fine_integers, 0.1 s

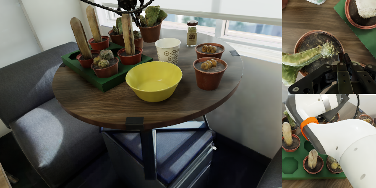R 769 26 142, 9 -35 -93, -68 66 -32, 5. Camera 229 -578 379, 52 62 -59, 71 -70 -11
76878,2556,14189,11301,-28221,5717,513

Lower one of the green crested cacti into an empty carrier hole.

72931,6412,16943,11303,-27941,5698,3
